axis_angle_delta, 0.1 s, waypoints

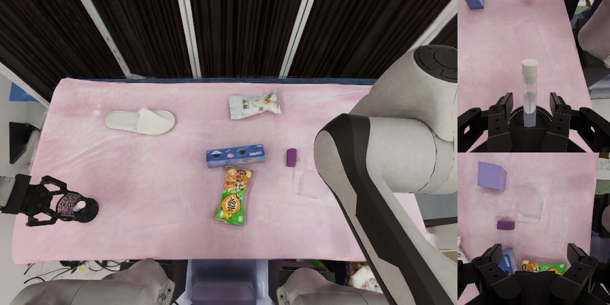R 332 -252 313, -1 0 -100, -100 1 1, 85. L 216 458 151, -2 -59 -81, -100 2 1, 49. Camera 131 -13 870, 35 2 -94, 4 -100 -1

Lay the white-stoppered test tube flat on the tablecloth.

left position: 0.0 -0.5 -1.2; rotation: 0.85 -0.33 -0.40 1.7
